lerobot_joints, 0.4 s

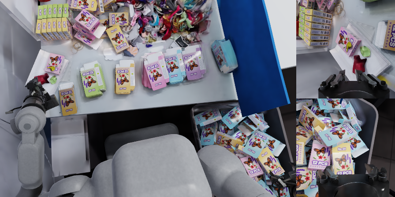R joints -33 -78 -94 127 45 22 -17, -88 -524 96, 29 -18 -94, 22 -94 25, 78. L joints 67 -47 -41 -127 52 26 74, 476 379 74, 70 12 -71, -70 -12 -71, 25. Camera 109 -29 1145, 17 -4 -98, -21 -98 0
{"right_j1.pos": -32.6, "right_j2.pos": -77.5, "right_j3.pos": -93.5, "right_j4.pos": 126.9, "right_j5.pos": 44.6, "right_j6.pos": 22.4, "right_j7.pos": -16.7, "right_grip.pos": 89, "left_j1.pos": 67.3, "left_j2.pos": -46.8, "left_j3.pos": -41.5, "left_j4.pos": -126.9, "left_j5.pos": 52.4, "left_j6.pos": 25.9, "left_j7.pos": 74.1, "left_grip.pos": 28}

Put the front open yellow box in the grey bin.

{"right_j1.pos": -34.7, "right_j2.pos": -77.6, "right_j3.pos": -93.4, "right_j4.pos": 127.0, "right_j5.pos": 45.3, "right_j6.pos": 23.5, "right_j7.pos": -16.6, "right_grip.pos": 89, "left_j1.pos": 67.3, "left_j2.pos": -46.8, "left_j3.pos": -41.5, "left_j4.pos": -126.9, "left_j5.pos": 52.4, "left_j6.pos": 25.9, "left_j7.pos": 74.1, "left_grip.pos": 27}
